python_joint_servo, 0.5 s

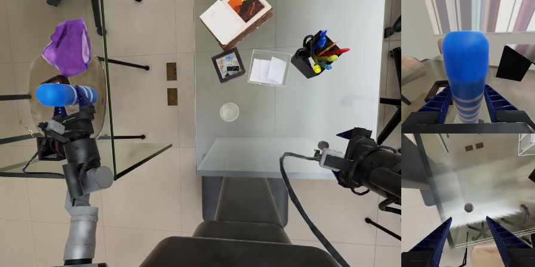R joints -58 -94 99 -140 -46 39 -91, 167 -256 62, 6 26 -96, 98 -21 0, 83. L joints 23 36 -1 -87 55 -27 102, 351 516 99, 96 28 -10, 28 -96 0, 65. Camera 306 -1 757, -13 17 -98, -3 -99 -16
right.servo_j([-1.010, -1.641, 1.733, -2.447, -0.805, 0.676, -1.589])
right.gripper.move(0.083)
left.servo_j([0.393, 0.634, -0.014, -1.510, 0.964, -0.464, 1.785])
left.gripper.move(0.065)

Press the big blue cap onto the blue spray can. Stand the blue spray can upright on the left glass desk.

right.gripper.move(0.084)
left.servo_j([0.366, 0.640, -0.043, -1.456, 0.945, -0.500, 1.758])
left.gripper.move(0.024)
